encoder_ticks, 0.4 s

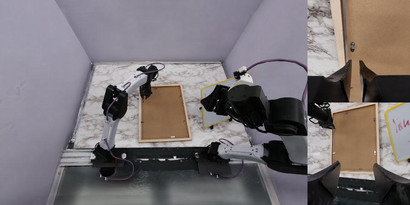R joints 63 60 102 -87 40 54, 155 -189 387, 81 21 -55, 2 -94 -33, 60. L joints -30 128 110 -66 -11 -35, 381 101 61, 19 13 -97, 9 -99 -12, 15. Camera -112 42 853, 49 -1 -87, -1 -100 0
2769,2729,3214,1059,2498,2668,60,1704,3508,3299,1300,1921,1654,15

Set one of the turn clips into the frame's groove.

2769,2729,3214,1059,2498,2668,60,1711,3521,3280,1314,1906,1623,15
